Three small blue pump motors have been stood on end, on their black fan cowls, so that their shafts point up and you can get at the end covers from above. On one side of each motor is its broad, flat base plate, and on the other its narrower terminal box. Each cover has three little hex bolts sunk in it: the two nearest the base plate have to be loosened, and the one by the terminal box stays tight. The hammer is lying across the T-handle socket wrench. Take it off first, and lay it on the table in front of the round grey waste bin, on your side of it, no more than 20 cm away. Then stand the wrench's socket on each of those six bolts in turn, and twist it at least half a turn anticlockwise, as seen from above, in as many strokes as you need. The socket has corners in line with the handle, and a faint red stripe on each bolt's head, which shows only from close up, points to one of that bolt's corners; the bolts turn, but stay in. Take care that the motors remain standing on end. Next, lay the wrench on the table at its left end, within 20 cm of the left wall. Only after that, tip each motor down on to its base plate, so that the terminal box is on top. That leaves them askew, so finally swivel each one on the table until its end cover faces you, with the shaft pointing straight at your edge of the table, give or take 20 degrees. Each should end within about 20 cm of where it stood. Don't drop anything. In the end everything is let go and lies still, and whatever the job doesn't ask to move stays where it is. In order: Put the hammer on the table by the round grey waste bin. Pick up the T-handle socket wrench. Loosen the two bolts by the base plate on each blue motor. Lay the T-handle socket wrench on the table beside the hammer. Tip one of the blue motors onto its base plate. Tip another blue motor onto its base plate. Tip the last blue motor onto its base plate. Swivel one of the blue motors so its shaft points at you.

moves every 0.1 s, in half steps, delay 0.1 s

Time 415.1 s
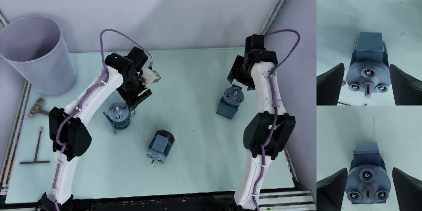C561 R593701386521590537589498455068 L477701364513598515559505419067

R489512535509494509500
R488508531509494509500
R486508530509496509500
R486508530509496509500
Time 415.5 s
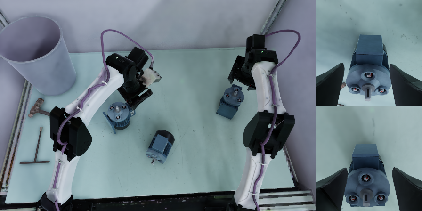C561 R593701387520591537589498455068 L477702365513598515559505419067

R488506531509496509500
R490506531509496507500
R494504528509498505500
R497500522508498503500
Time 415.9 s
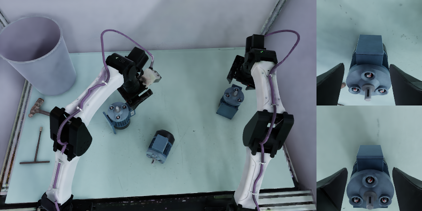C561 R592703389516591538590502457068 L477702365513598515559505419067

R500494514506500501500
R503494508
R503496504
hold
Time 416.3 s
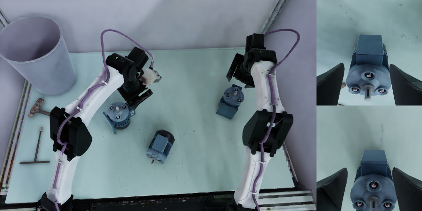C561 R592702391516590541590504457068 L477702365513598515559505419067

hold
R501502496
R501502496
R499502496
R499502496
R499502496
R499502496
R499502496
R499502496
R499502496
R499502496
R501502496
R506518497494500499500 L500514500496502501500
R512532498490502501500 L500528498494504501500
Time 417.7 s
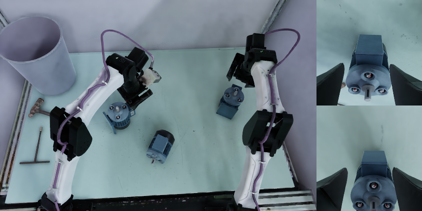C561 R592702391516590541590504457068 L477702364513598515558505419067

R512532500492502501500 L500530498494504501500
R514534498492502501500 L500538498492504501500
R511526495492502501500 L504538503492502501500
R506520497494500499500 L505536507494502501500
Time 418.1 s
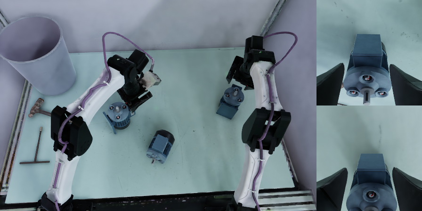C561 R593707391516592536590502456068 L477705363511599511557503418067

R504518499 L503530506
R502518498496500499500 L503524506
R502514498496500499500 L503518506498500498500
R502518498 L503520506498500500500
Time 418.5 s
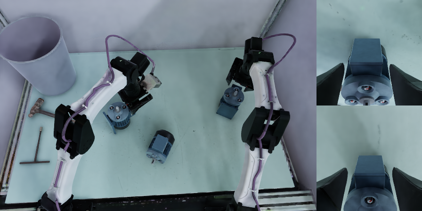C561 R593710390516593534590501456068 L477709363510599509557501418067

R502522498494500499500 L503522506496500499500
R502522498 L503524506
R502516498 L503520506
R502508498 L503512506
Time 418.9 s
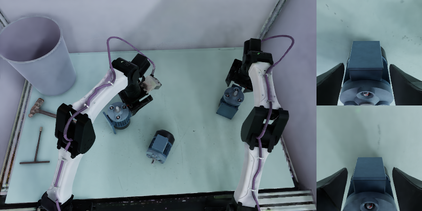C561 R593713390515594532590501456068 L477712363509599507556500417067

R502500500498500500495 L503506508500500498495
R504500499498500500495 L503506508500500498495
R502500500500500500490 L503506506500500498490
R502500498500500500490 L503506506500500498490
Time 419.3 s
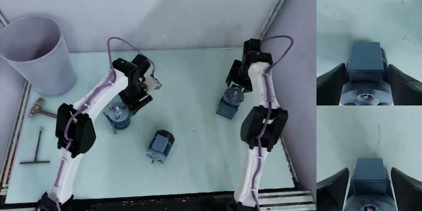C561 R593713390515594532590501456062 L477712363509599507556500417061

R502500498500500500490 L503504506500500498490
R502500498500500500490 L503502506500500498490
R502500498500500500490 L501500506500500498490
R502500498500500500490 L503496506502500498490
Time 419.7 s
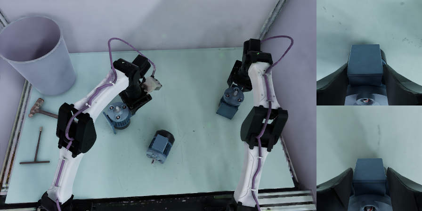C561 R594713390515594532590501455048 L477714363509599505556499417046

R500500498500500500490 L503492504502500498490
R500500498500498500490 L503492504502500498490
R500500498500498500490 L501492504502498498495
R500500498500498500495 L501492504502500498495
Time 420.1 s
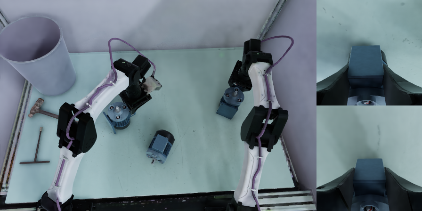C561 R594713390515594532590501455044 L477714363509599505556499417044

R500500498500500500495 L503492504502500498495
R500500498498500500495 L504492503502500498505
R500500498498500500505 L503492504
L503492504
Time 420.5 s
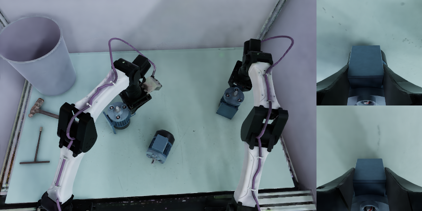C561 R594713390515594532590501455044 L477714363509599505556499417044

L501492504
L502492502
L502494502
L502494502
L502494502
L502494502
L502494502
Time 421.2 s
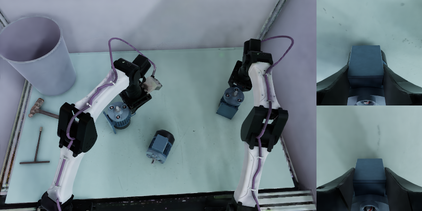C561 R594713390515594532590501455044 L477713363509599505556499417044

L502494502
L502494502
L502494502
R492474499515498494500 L490472499512498485500
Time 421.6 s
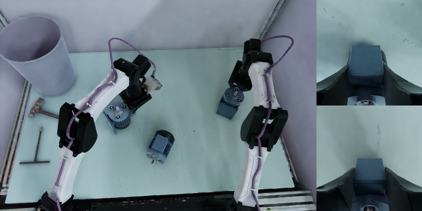C561 R594713390515594531590501456044 L477713363509599505556499417044

R482448498530498488500 L480448495524498473500
R479428491543500481500 L477440493528498467500
R477408491551502478500 L474436495526496469500
R473400492559502478500 L480444497524496473500
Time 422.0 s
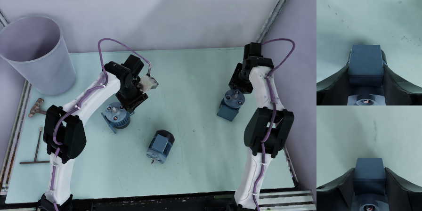C561 R594711385520591537589499455044 L474707362521597515558500418044

R470390500568502477500 L488460500523498475500
R467394494572502477500 L488466496523496475500
R467394492574502475500 L486466496524494473500
R465400487576502476500 L486464498524492471500
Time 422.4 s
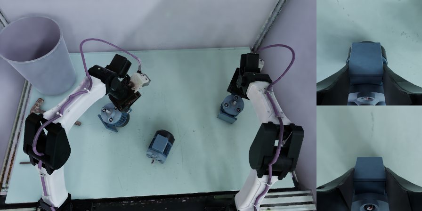C561 R590704377529579555590498455044 L471703360530593523560500420044

R464402483578500474500 L486464498524490471500
R461408477578500474500 L478458495529486465500
R459412470578502476500 L471454492535484460500
R458420464578502478500 L466450485542482455500
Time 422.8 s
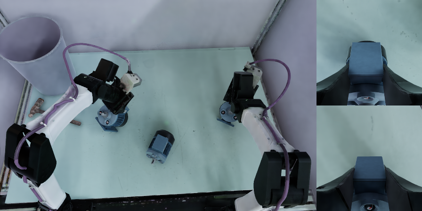C561 R585698369537559572590498456044 L466700358540585533564500423044

R459426460577502480500 L464450485544482453500
R461448457569500481500 L469452488549484452500
R462466453559500483500 L475454489551486452500
R466484455546498486500 L479452489555486451500
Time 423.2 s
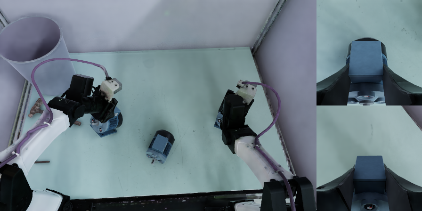C561 R581695360543534584589498455044 L457698351549571550571500430044

R468500453534498488500 L479450487557486451500
R472514454521496493508 L480462483554486455500
R472526450511496495500 L481474477550486456500
R472530452504494499500 L483486476543488461500
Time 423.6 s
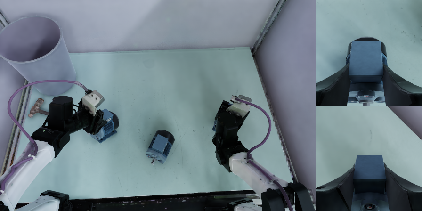C561 R578696354545521587589498454044 L451698344554551567578500437044

R472532452504496501500 L484500472537488465500
R474534452 L486510472526490471508
R474534452 L486518470515494478500
R476534452501496504500 L486524468506498485500
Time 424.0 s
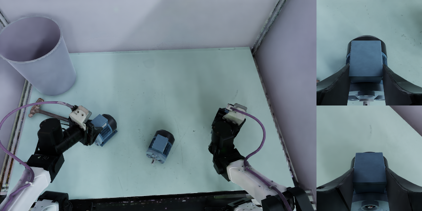C561 R575698348545520587589496454044 L447700338554536576582498442044

R478534455501496504500 L484530466501500490500
R478534455503496506500 L485532464501502494500
R480534455503496506500 L485532464501504494500
R484526466505498507500 L485538464
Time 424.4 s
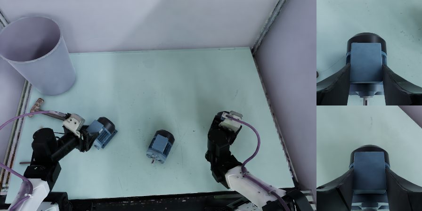C561 R572702343545520587589495455044 L444701333555532577582496443044

R489520476503498506500 L483546461
R488520482501496504500 L483552459494502497500
R488520484501494504500 L483558459492500499500
R492522485499480504505 L488560466488500498500
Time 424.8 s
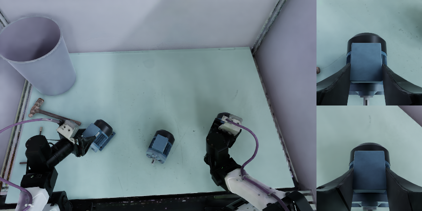C561 R572702342546519587589497454044 L441700330557526578581498442044

R494526485498466502500 L493558475484500500500
R496526485494456501500 L496558483482498500500
R491528491490448499500 L496554485482498500500
R491534489488448498500 L498558486480482499505
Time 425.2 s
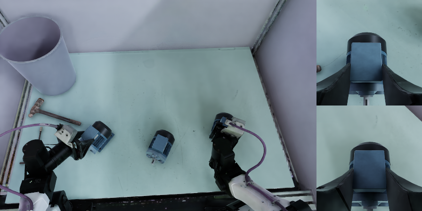C561 R572702341532519593594501467044 L441700328558525578580500441044

R494542485484448496500 L498562484478468499500
R492544483484448496500 L496564483478458501500
R490546481484448496500 L490572481475452503500
R486544482484448498500 L488572484472452500500
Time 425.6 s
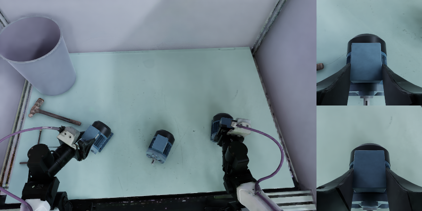C561 R573702341512519597599501487044 L441700328547524585587504451044

R482544484486448500500 L486572486474452501500
R478544483486458502500 L487564488476454499500
R474544480486468502500 L487556488482456500500
R472538482488478502500 L491542493484456496500
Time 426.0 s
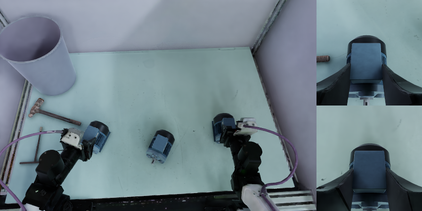C561 R575702341499520598600500501044 L442700328530524592595504468044

R470536482490482503500 L490528497490454497500
R470540482488482502500 L490524501492452499500
R472540482487484504500 L488520502494448499500
R474540482487484504532 L485518504496444499500
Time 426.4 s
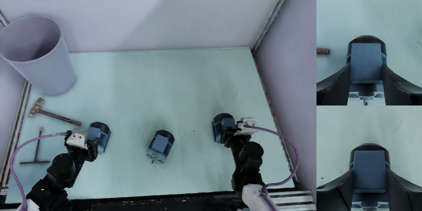C561 R575702341498520598600499502044 L444700328516525595599501484044

R472538482487484504532 L483514504500442500500
R474504486502486502526 L477514503500452502500
R486444500522492501500 L474512501502464500500
R491420505532494500500 L470514498502476500500
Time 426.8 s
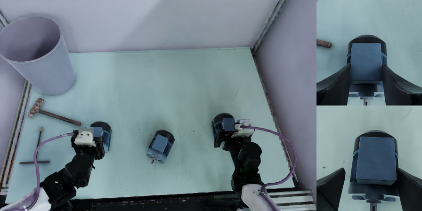C561 R573707338493526596600500507075 L446701328501526596600500499044

R494394511540496501500 L470516496499482504532
R496378514546498500500 L470518496499482506532
R500380514544500500500 L472520496499484506525
R502400514538502501500 L476492495507488493500
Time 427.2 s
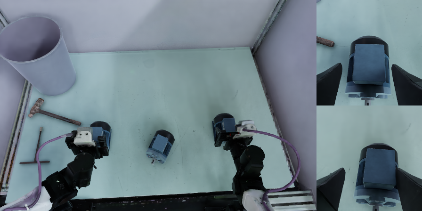C561 R571698338490515598599499510076 L444700329495525597600499505075

R504418515530504500500 L480462495517494480500
R504430515526504501500 L487442494519500476500
R506432515524504501500 L490430497519504476500
R508432515524504501500 L492450497503508492500
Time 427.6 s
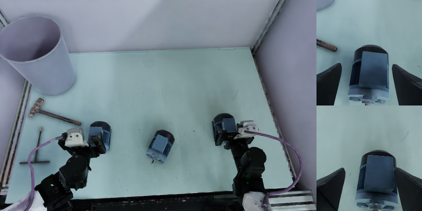C561 R571696338490512599599499510076 L441691328495514599598484508075

R506432515524504501500 L498462498489514507500
R506434515524504501500 L505464493474520517500
R504440513522504501500 L508470487463526521500
R505456509516504500500 L503486476452530526500
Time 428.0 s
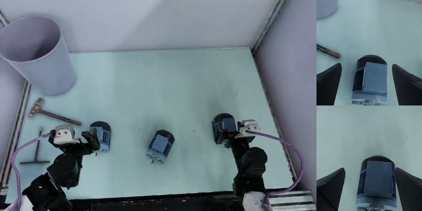C561 R571691340490505599599498510076 L439682328496518598599485507075

R505478505508502501500 L498506466444532529500
R504494503 L496518451440532526500
R502504500 L497520443441532522500
R500510500 L499520445449528520500
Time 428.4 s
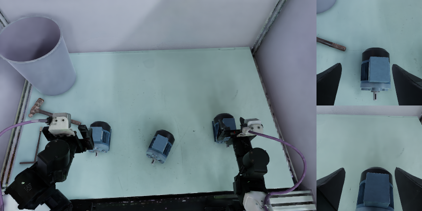C561 R571687340491500600600498509076 L437679325502539592600494501075

R500510500 L499520449456524514500
R500510500 L500518454464520511500
R500510500 L499512460471518508500
R500508498 L500504466475516505500
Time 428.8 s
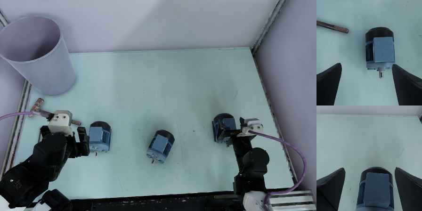C561 R571687341491500600600498509076 L436681319505554584600499495075

R500506498 L500500470479514503500
R500506498 L502498472479514503500
R500504498 L504496472481514504500
R500504498 L505496478486514502500
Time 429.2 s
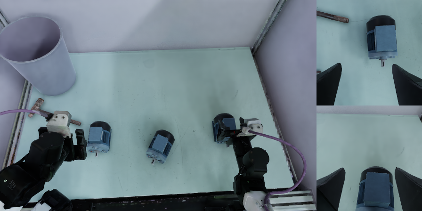C561 R571687341491501600600498509076 L435681316506561579600500493075

R500504498 L506498485490512501500
R500504498 L507500491492510501500
R500504498 L509498493496510501500
R500504498 L509494495496510499500
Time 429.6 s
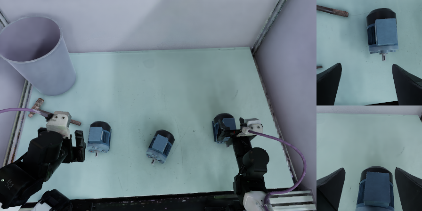C561 R571687340491501600600498509076 L434681314506564577600500492075

L508492497498510500500
L506492499498508500500
L506496499
hold
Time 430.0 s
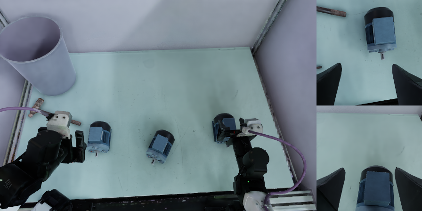C561 R571688340491501600600498509076 L435680314509564576599500488075

hold
hold
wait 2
R480496501489504507495
R457490504478508515495
